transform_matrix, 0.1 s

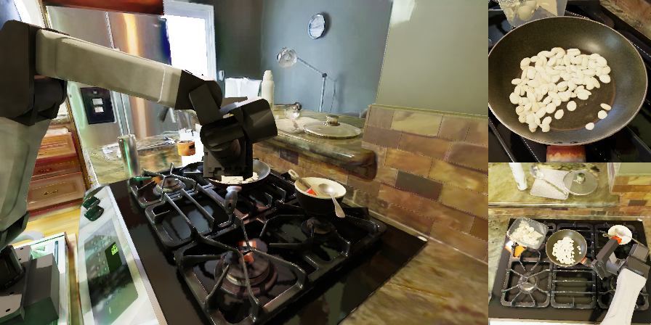R 445 -104 145, 54 65 -53, 79 -62 4, 52. Camera 173 -548 381, 53 77 -36, 82 -57 -1
matrix: 0.303 0.787 0.536 0.445 0.442 -0.615 0.653 -0.104 0.844 0.039 -0.535 0.145; gripper: 0.052

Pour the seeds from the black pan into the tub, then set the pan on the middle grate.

matrix: 0.324 0.789 0.522 0.443 0.419 -0.615 0.669 -0.103 0.848 0.002 -0.529 0.137; gripper: 0.054
